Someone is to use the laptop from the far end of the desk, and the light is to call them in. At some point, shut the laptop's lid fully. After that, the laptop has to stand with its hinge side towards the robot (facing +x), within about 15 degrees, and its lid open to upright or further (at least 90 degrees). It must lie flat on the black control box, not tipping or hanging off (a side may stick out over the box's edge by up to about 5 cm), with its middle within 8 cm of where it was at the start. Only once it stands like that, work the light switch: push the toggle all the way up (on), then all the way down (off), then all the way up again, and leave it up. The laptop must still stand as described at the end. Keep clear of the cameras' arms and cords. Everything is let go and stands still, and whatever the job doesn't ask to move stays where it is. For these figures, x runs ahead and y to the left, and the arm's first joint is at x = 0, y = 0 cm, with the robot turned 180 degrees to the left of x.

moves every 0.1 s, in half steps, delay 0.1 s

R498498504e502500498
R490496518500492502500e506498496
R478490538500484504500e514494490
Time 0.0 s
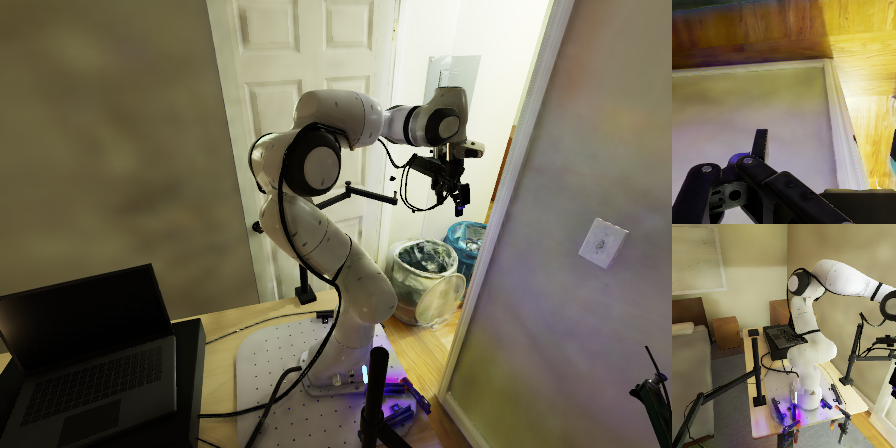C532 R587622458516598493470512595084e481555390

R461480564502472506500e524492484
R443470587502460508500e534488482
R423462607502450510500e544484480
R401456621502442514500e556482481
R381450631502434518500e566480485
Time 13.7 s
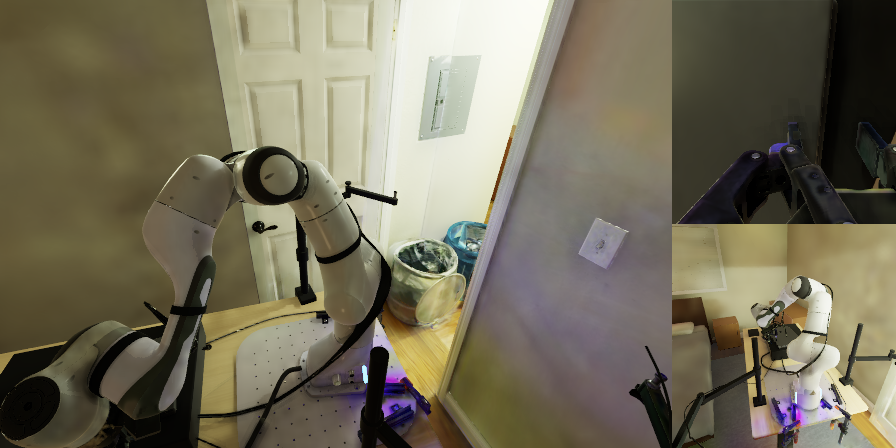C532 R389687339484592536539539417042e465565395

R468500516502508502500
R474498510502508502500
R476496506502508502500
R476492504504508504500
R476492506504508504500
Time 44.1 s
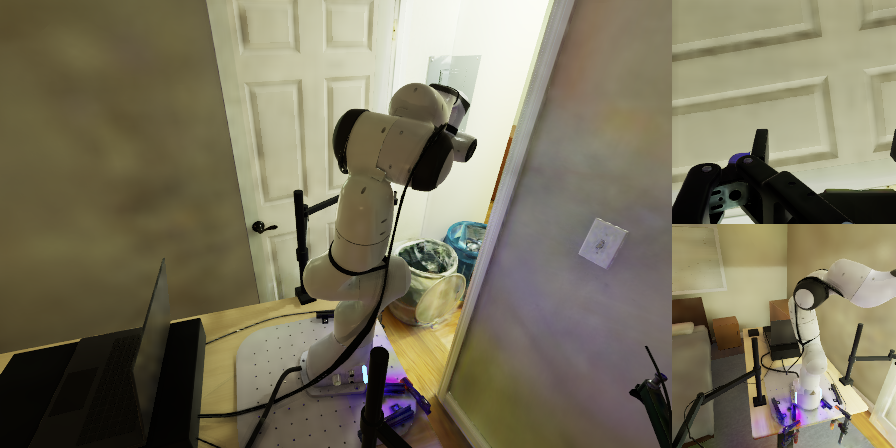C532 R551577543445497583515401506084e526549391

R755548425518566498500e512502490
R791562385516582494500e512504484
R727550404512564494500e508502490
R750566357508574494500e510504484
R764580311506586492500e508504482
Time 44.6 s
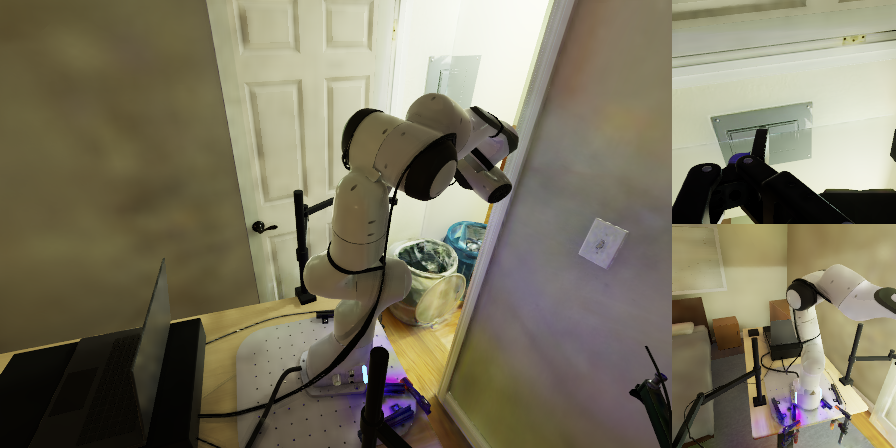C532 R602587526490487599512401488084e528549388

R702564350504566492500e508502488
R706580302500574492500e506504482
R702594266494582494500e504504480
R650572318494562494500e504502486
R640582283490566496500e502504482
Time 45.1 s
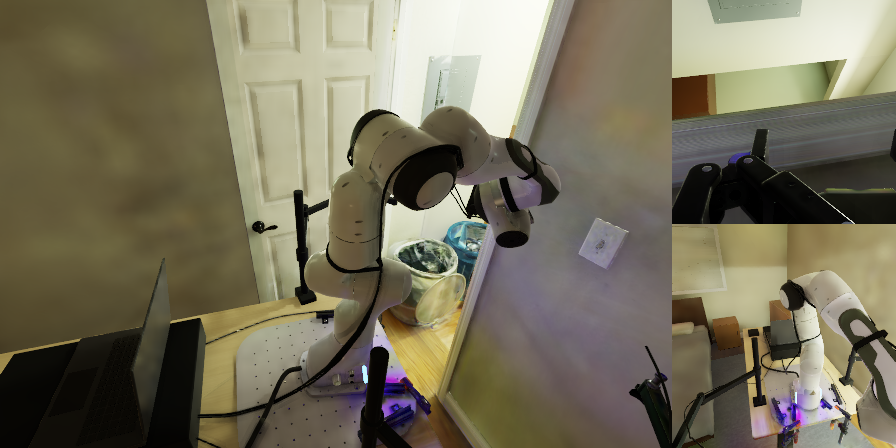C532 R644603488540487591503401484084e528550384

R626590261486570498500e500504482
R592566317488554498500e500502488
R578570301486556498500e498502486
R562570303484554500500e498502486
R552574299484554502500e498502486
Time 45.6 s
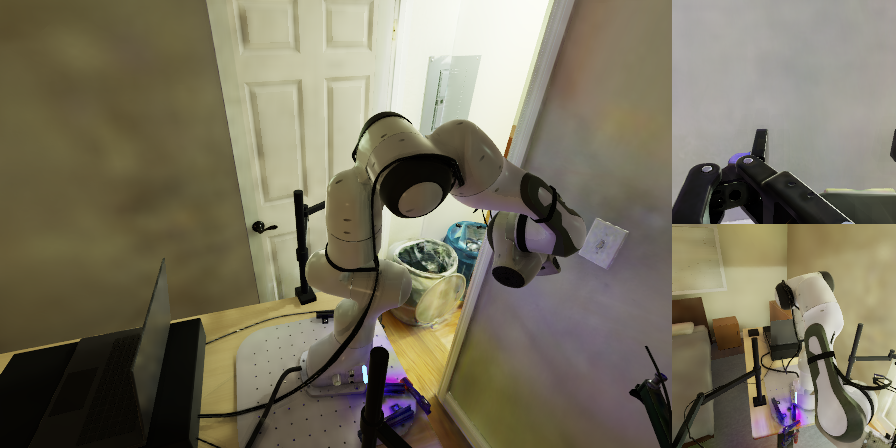C532 R662618452571493570499400491084e528551380

R538562322486546502500e498502488
R525540376490532500500e500502492
R517516434492518498500e502500498
R514498474494506496500
R514490492
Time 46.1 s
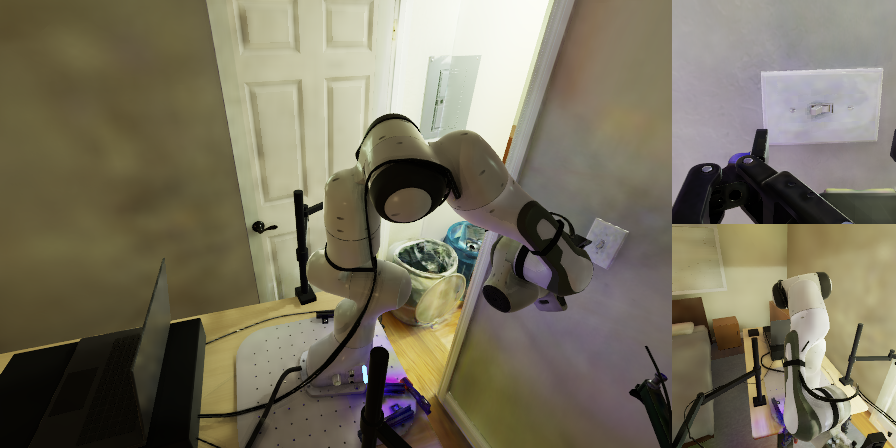C532 R668631422588501548502400498084e527551377

R514486494
R514486494
R514486494
R514486494
R514488494
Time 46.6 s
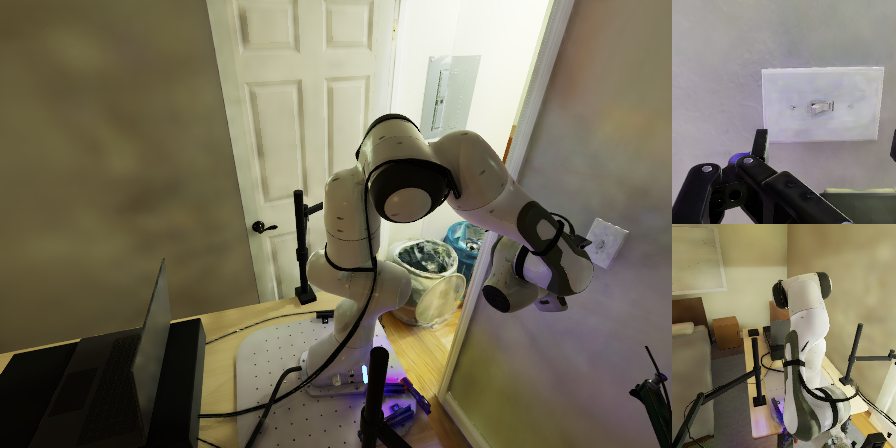C532 R668631421588500548501400499084e527551377

R510494498
R506498502
R502500506
R498500506
R498500504
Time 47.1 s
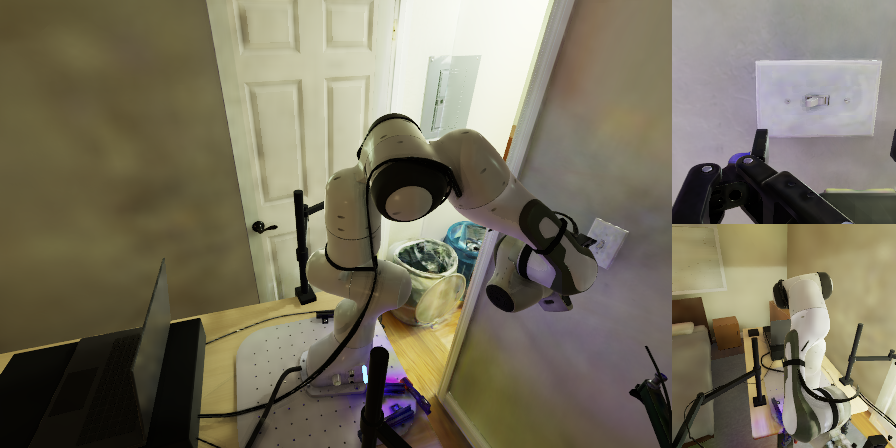C532 R670630421588500547500400500084e527551378

hold
hold
hold
hold
hold
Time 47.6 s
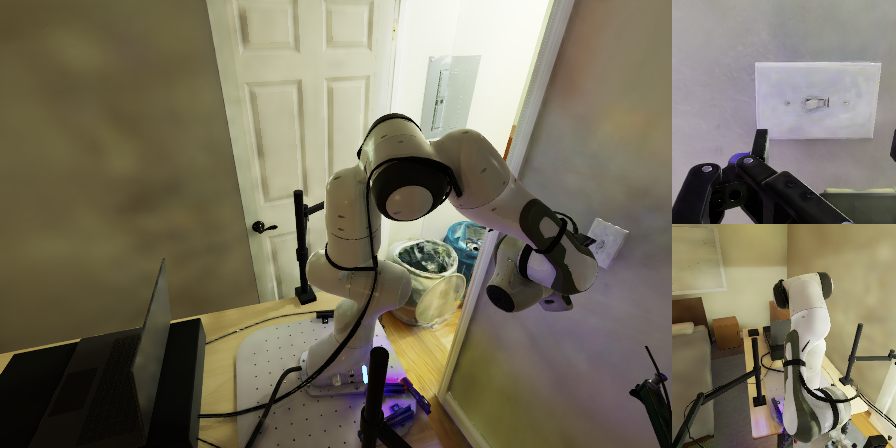C532 R670630421588500548499400501084e528551379

R518500518502500502460
R536498530502500502460
R544498536500502502460
R554502535500502502465
R554506527498504502474
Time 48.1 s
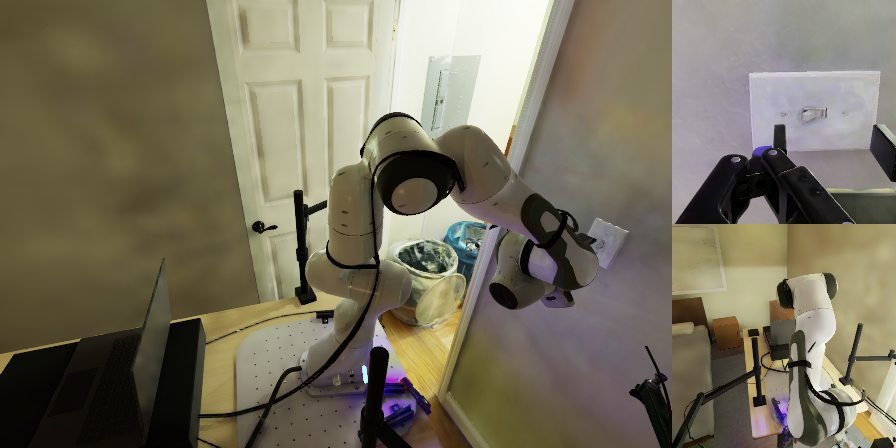C532 R672629425587499549499400499055e530551383

R550508517498504502484
R546508510496504502494
R540508508
R534506504
R532504504
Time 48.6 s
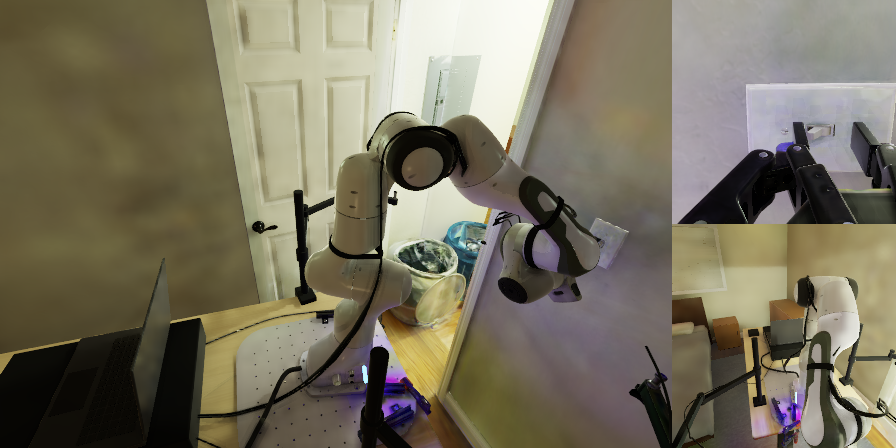C532 R679629429587499549499400500035e535551399

R524504502
R522500502
R520498502
R516498502
R514498502
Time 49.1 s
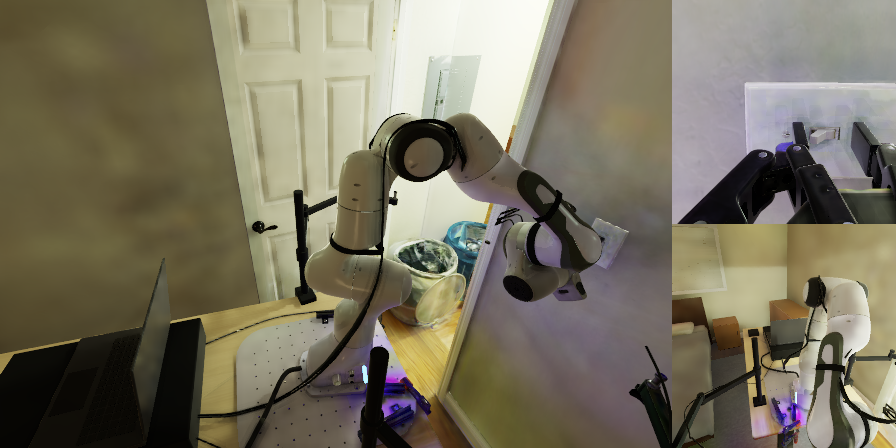C532 R682629429587500549500400501035e537552406

R510500500
R508502500
R508502500
R506502500
R506502500
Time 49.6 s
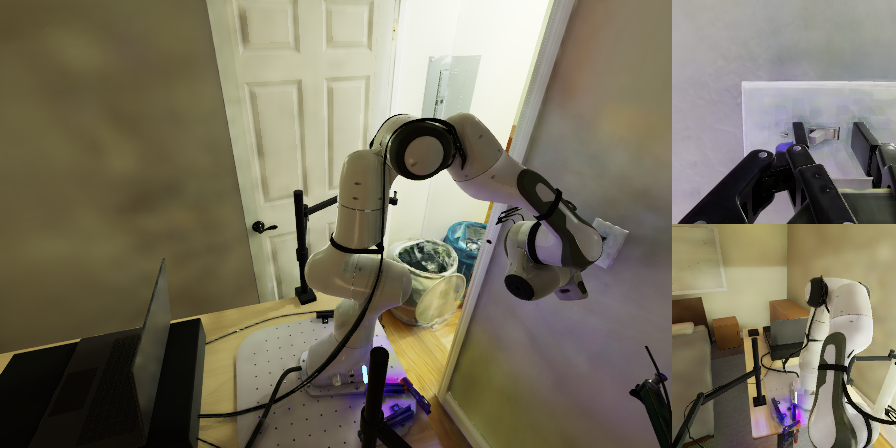C532 R683629429587500549500400501035e538552407

R504502500
hold
R502500496
R502500494
R500496496
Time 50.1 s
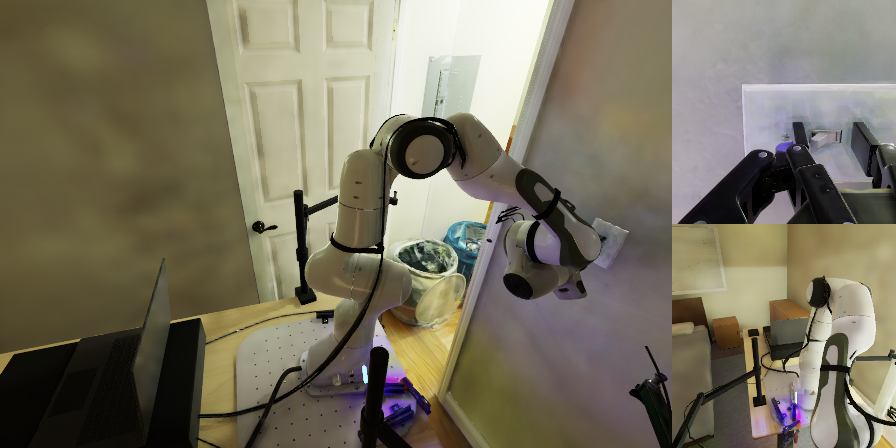C532 R684629430588500548500400500035e538552408

R500492498
R498488500
R498484500
R496478500
R492470500
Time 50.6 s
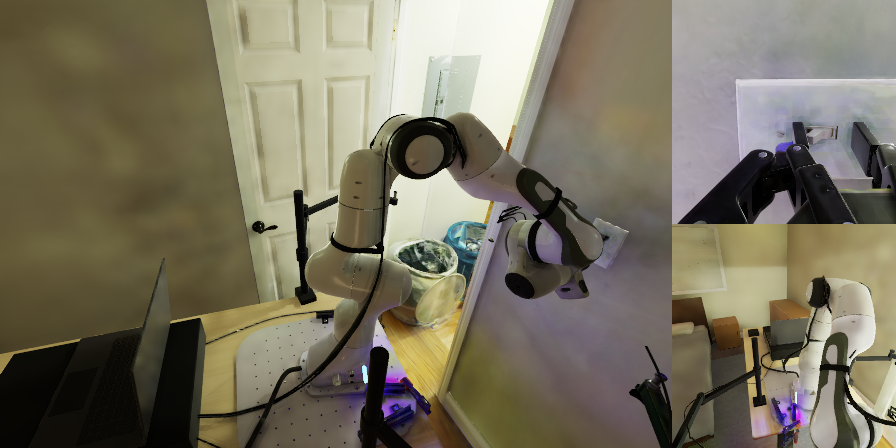C532 R685628429588500547499400500035e538552408

R490462502
R488450500
R488452502
R490454502502498494500
R492472502502498494500
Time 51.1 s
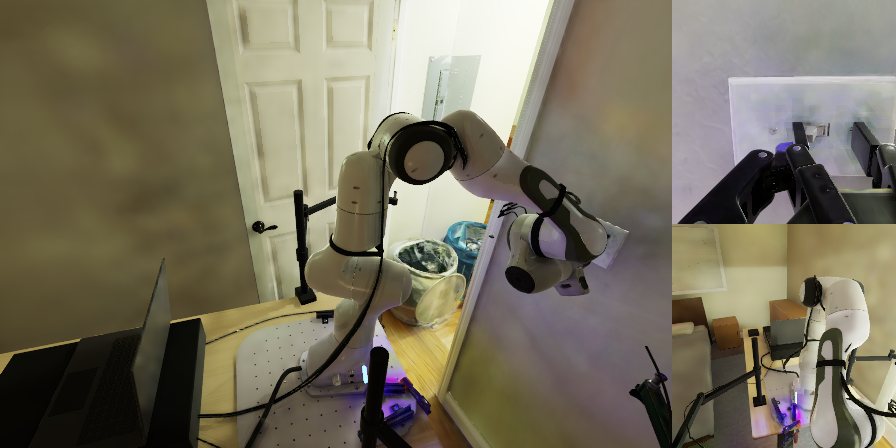C532 R684626429589502546502400500035e536551403

R492492504
R492506504
R492514506
R492520506
R494526504
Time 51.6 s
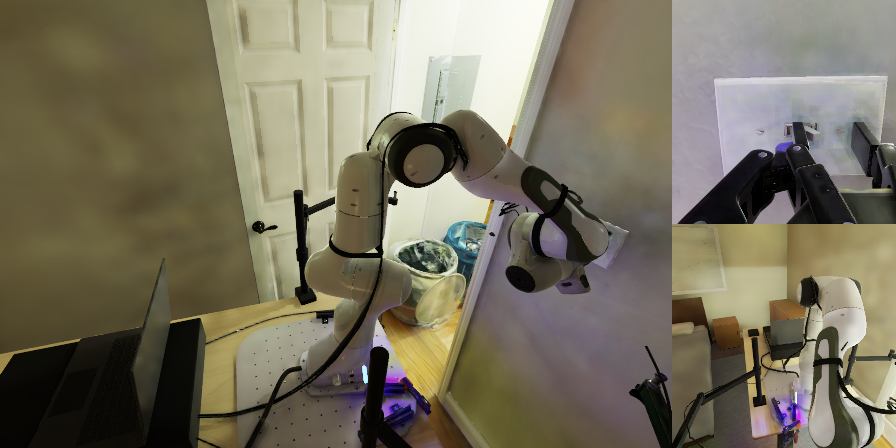C532 R684624429588501547501400499035e536551401

R494526502
R496526500
R498524498
R496518498
R496514498
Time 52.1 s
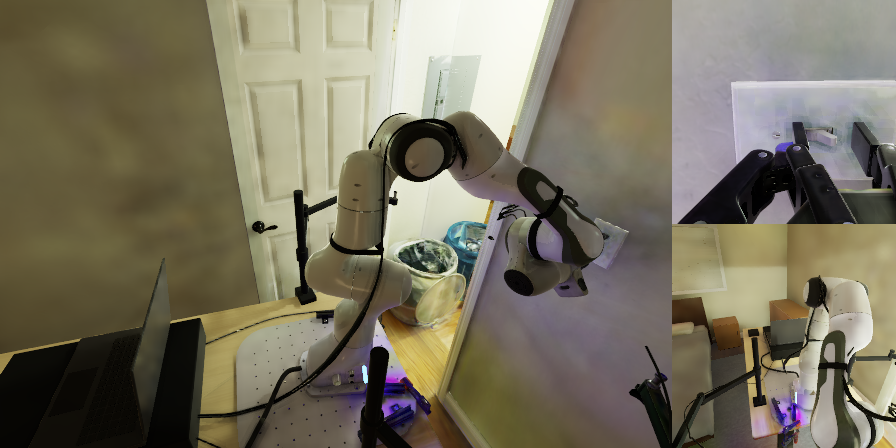C532 R684627430588500547500400500035e537552406

R494508500
R494506500
R494504500
R492502500
R492504498
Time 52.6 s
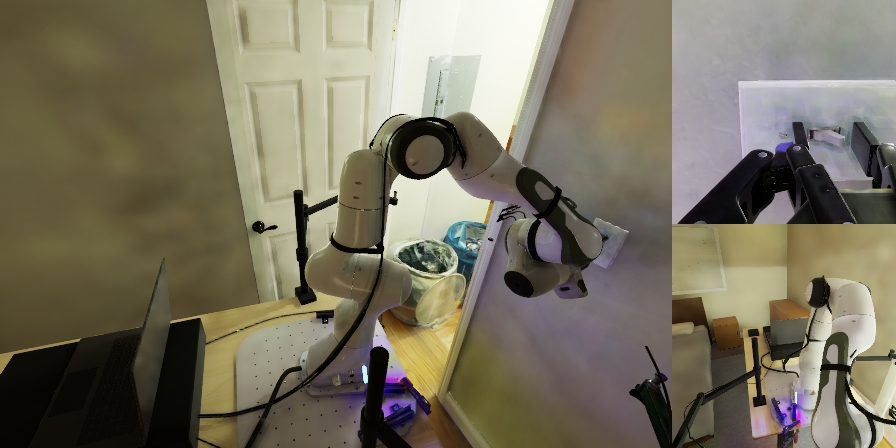C532 R684628430588501547501400500035e538552408

R494502498
R496500498
hold
hold
hold
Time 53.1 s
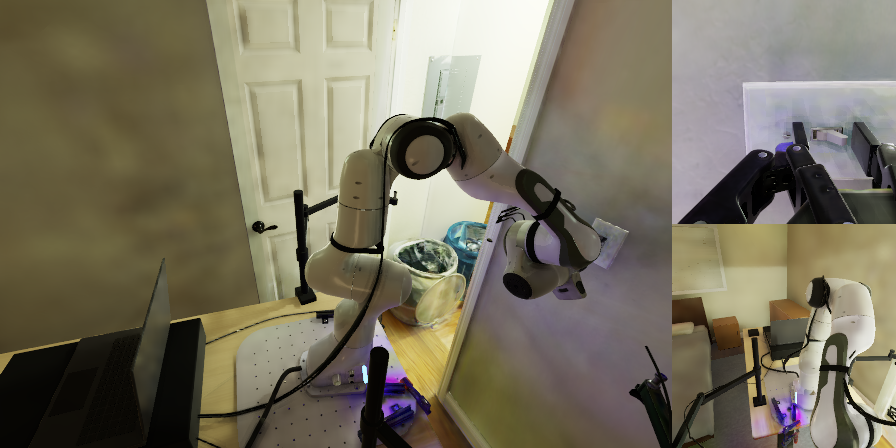C532 R684629430588500547500400500035e538552408

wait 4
R498502502
R498506502
R498512502
R500518500
R500526500
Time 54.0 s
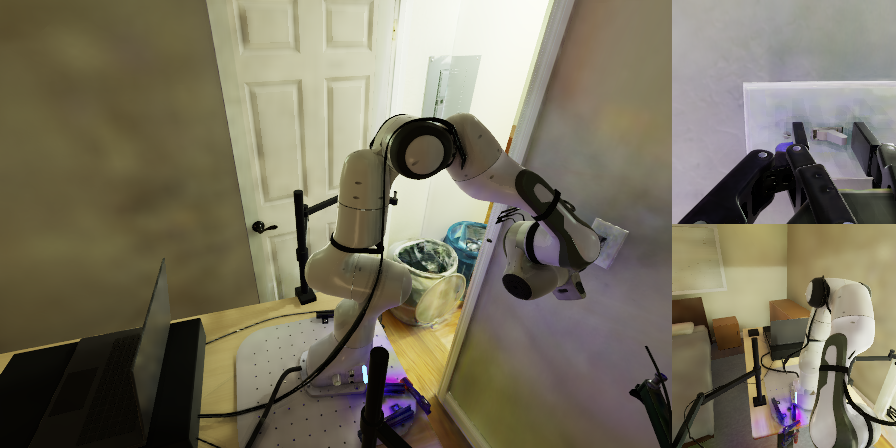C532 R683629430588500547500400499035e538552408

R502532498
R502534496
R502540496
R498544496
R496548494496500506500
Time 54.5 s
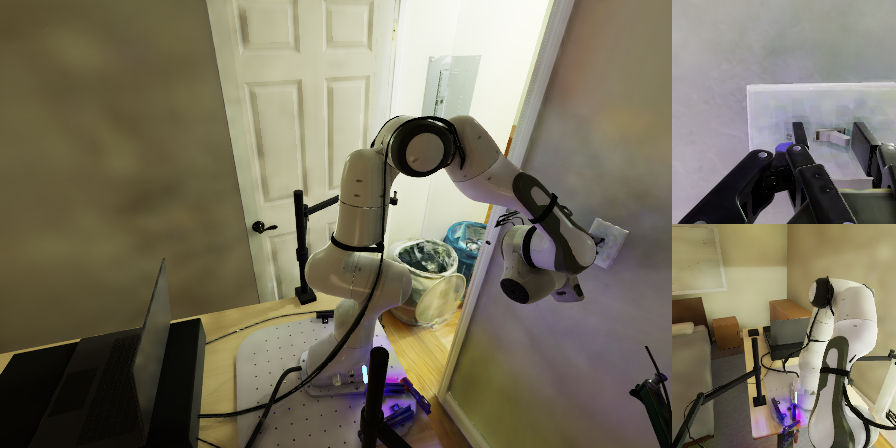C532 R683630430588496548497400498035e539553411

R492550492496500508500
R490548492496500508500
R490544492496502510500
R490536494496500508500e504500494
R494510496496500506500e494494470
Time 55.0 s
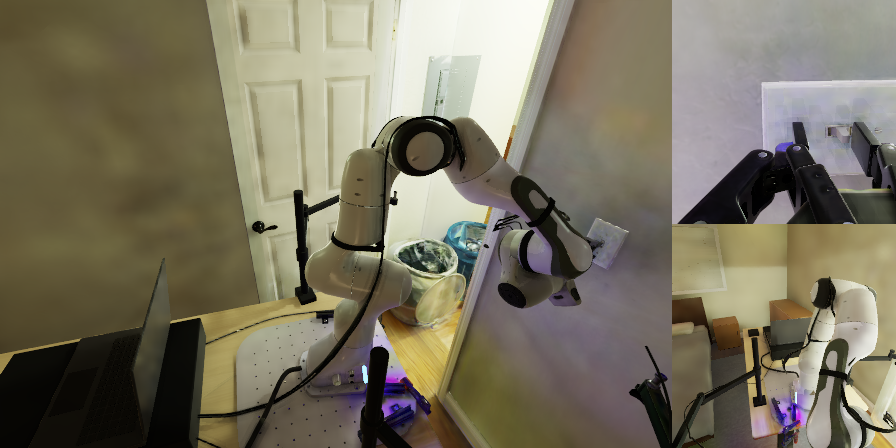C532 R681633429588497548498400498035e539553412

R498486496
R504470500
R510460502
R514466506
R518476510
